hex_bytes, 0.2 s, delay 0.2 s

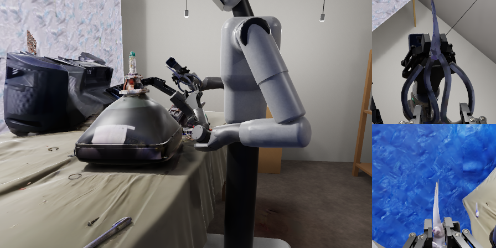R -43 15 1091, -36 -17 -92, -70 70 14, 14. L 18 80 1087, -19 -63 76, 69 -63 -35, 45. Camera 359, 0 21 98, 100 0 0

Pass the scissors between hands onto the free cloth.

800800800800800800FFF7DB7F085A7E986D82265E
